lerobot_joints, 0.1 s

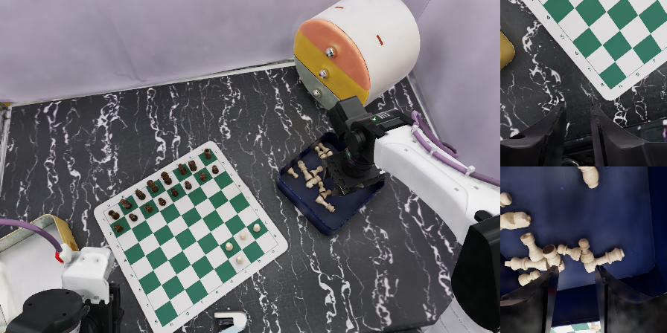R joints 10 112 83 -59 9 90, 368 -234 59, 7 -16 -98, -98 -18 -4, 37. L joints -26 49 47 -54 -6 -9, 183 230 154, 56 -14 -82, -25 -97 0, 24. Camera 144 2 754, 39 -7 -92, -18 -98 0
{"right_j1.pos": 9.9, "right_j2.pos": 112.3, "right_j3.pos": 82.7, "right_j4.pos": -58.7, "right_j5.pos": 9.0, "right_j6.pos": 90.1, "right_grip.pos": 40, "left_j1.pos": -25.9, "left_j2.pos": 49.3, "left_j3.pos": 46.9, "left_j4.pos": -54.3, "left_j5.pos": -6.1, "left_j6.pos": -9.4, "left_grip.pos": 26}

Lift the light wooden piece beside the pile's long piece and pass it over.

{"right_j1.pos": 9.1, "right_j2.pos": 112.4, "right_j3.pos": 82.4, "right_j4.pos": -60.1, "right_j5.pos": 9.0, "right_j6.pos": 91.0, "right_grip.pos": 41, "left_j1.pos": -25.9, "left_j2.pos": 49.3, "left_j3.pos": 46.9, "left_j4.pos": -54.3, "left_j5.pos": -6.1, "left_j6.pos": -9.4, "left_grip.pos": 28}
